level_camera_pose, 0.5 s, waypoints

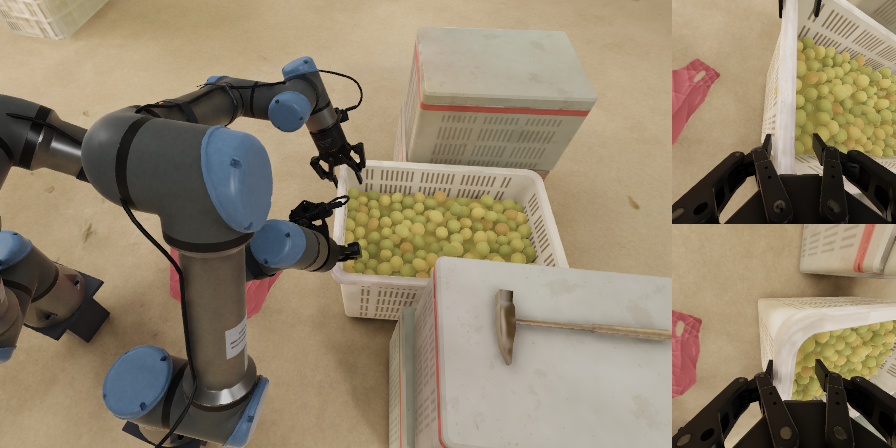R 35 791 684, 38 88 -30, 92 -39 0, 56. L 15 790 460, 36 84 40, 92 -39 0, 56. Camera 1073, 0 82 57, 100 0 0
R509698421538588470592461500056 L504698365536584540592461500056

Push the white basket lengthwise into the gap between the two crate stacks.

R510698422537588470592461500056 L505697366537583541592460499056
